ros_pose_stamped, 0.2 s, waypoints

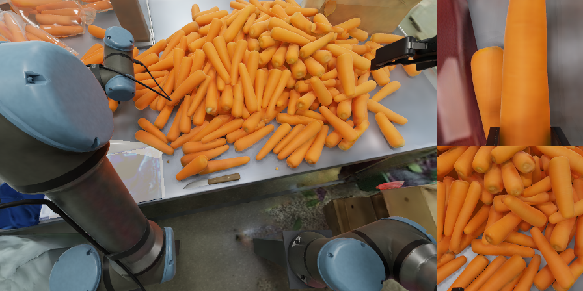R 378 -369 428, 48 -2 -88, -3 -100 1, 87. L 576 396 61, 2 45 -89, -2 -89 -45, 40. Camera 72 -5 747, 40 -2 -92, -2 -100 1
right_pose: {position: {x: 0.3784, y: -0.3689, z: 0.4278}, orientation: {x: 0.969, y: -0.013, z: 0.245, w: 0.009}}
right_gripper: {position: 0.0872}
left_pose: {position: {x: 0.5761, y: 0.3962, z: 0.0614}, orientation: {x: -0.972, y: 0.014, z: -0.008, w: 0.233}}
left_gripper: {position: 0.0404}

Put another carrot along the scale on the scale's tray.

left_pose: {position: {x: 0.5378, y: 0.4014, z: 0.1795}, orientation: {x: -0.972, y: 0.013, z: -0.009, w: 0.234}}
left_gripper: {position: 0.0000}
